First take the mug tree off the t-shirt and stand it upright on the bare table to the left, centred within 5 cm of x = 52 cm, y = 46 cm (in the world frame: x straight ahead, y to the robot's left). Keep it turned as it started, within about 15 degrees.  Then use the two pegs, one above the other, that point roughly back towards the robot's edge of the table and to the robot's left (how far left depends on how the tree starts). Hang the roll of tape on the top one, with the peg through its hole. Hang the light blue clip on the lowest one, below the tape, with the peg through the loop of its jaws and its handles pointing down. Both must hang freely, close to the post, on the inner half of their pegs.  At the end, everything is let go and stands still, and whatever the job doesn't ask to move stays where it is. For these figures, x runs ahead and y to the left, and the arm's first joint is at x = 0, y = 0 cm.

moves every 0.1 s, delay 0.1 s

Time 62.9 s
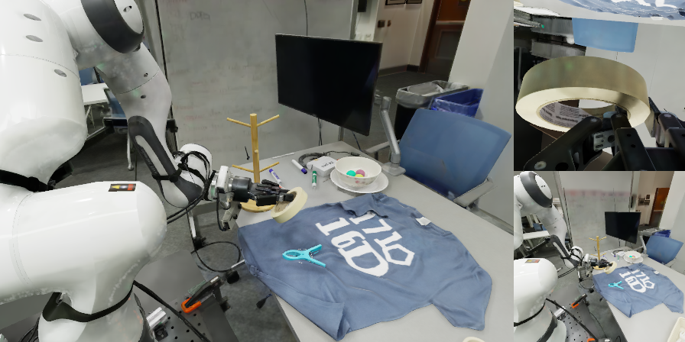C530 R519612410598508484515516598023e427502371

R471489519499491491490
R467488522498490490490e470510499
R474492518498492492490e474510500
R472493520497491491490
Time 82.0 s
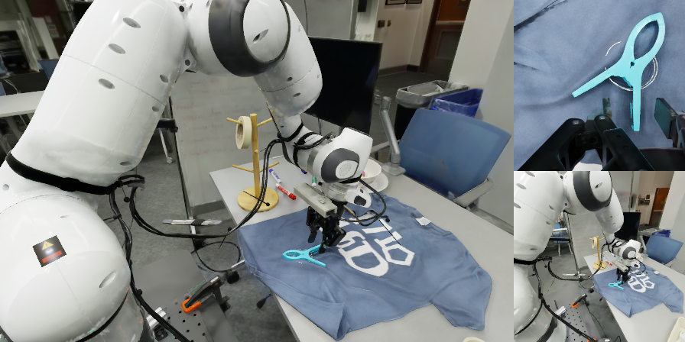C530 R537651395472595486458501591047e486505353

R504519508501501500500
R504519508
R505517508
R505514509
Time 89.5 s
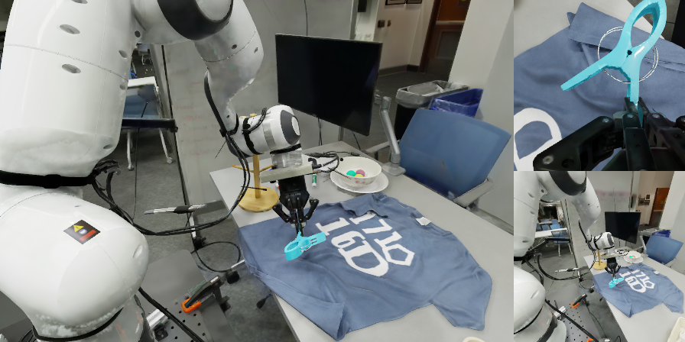C530 R523631388513580441405528517006e466493357

R474491490489474499494
R473492492488474499494
R472492492488475499494
R471493494487475499494
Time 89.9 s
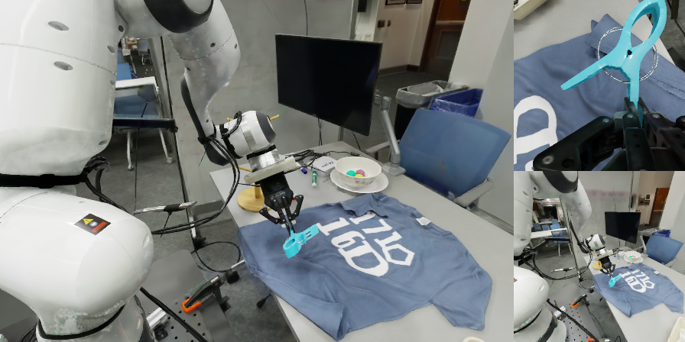C530 R518628386532571437406532488006e459491357

R470494496487476499494
R469495498486476498494
R469495499486476498494
R468496501486476498494
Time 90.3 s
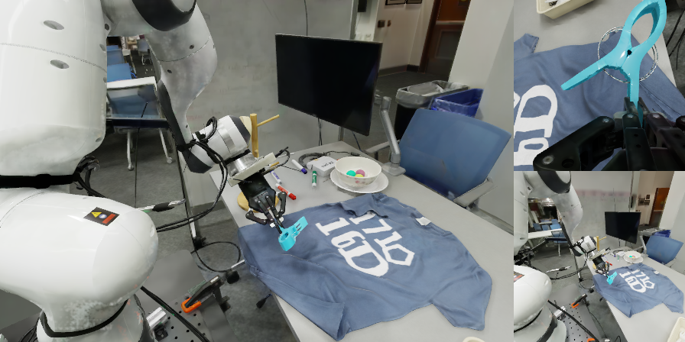C530 R511626386550560437413533462006e453490359

R468497502485477498494
R468499503485477498494
R468500505484477498494
R468503508482477499494
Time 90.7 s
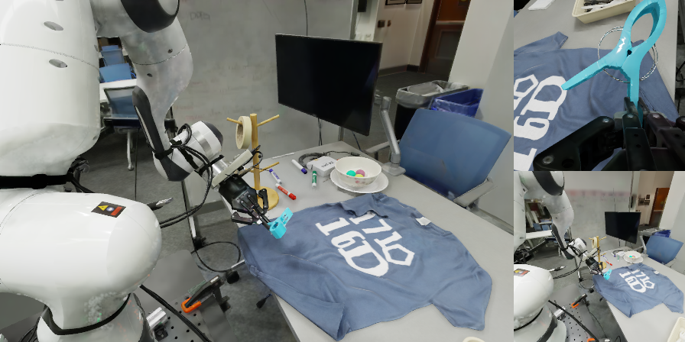C530 R503623388567548443427531439006e446491361

R467505509481478499494
R467508512480478499494
R467509514480479499494
R467510517479479499494
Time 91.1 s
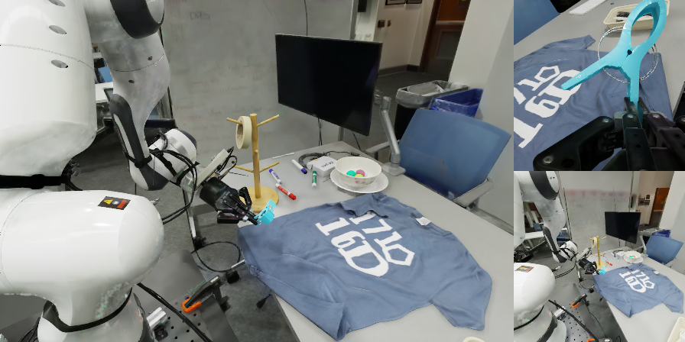C530 R494620392581535453444523421006e439493363

R467510520478479498494
R467511524478479498494
R467512527477480499494
R467513529477481499494
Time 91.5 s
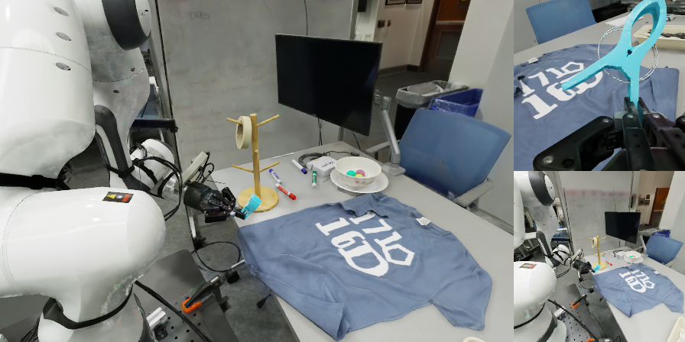C530 R486619398590525465461512409006e432496366

R468514531476481499494
R468515533476482499494
R468516534475482499494e487525517
R469517537475482499494e488525516
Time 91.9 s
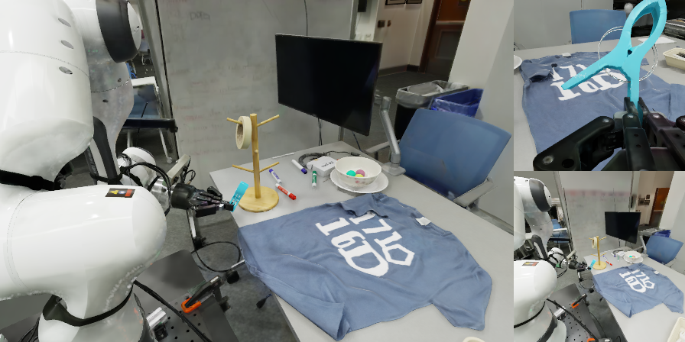C530 R477619409597515482483493402006e425501370

R470518538474482499494
R473519540474483500494
R474519540474484500494
R480518527480489501494
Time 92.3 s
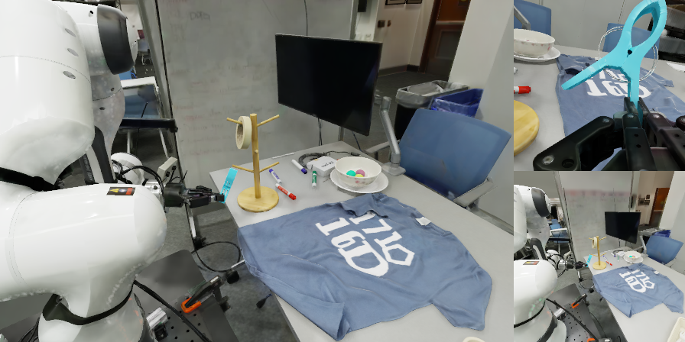C530 R469620422600510499502474404006e422505372

R482519528479489501494
R483519532478488501494
R486519524481490501494
R486522527480490502494
